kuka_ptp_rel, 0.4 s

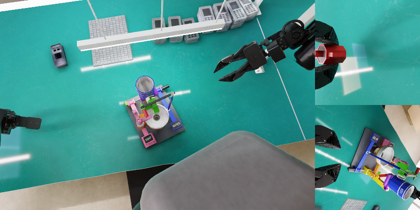R joints -66 -69 79 -80 -30 -39 71, 414 -246 221, -8 73 -67, 83 43 37, 32. L joints -61 69 -89 -64 -33 1 -51, 444 684 47, 15 48 -87, -96 28 -1, 38. Camera 168 51 861, 27 -6 -96, -21 -98 0

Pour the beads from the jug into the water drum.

R: GRIP(31.8)
L: PTP_REL {A1 0.03, A2 0.11, A3 0.07, A4 -0.22, A5 -0.02, A6 0.07, A7 -0.08}
L: GRIP(0.0)
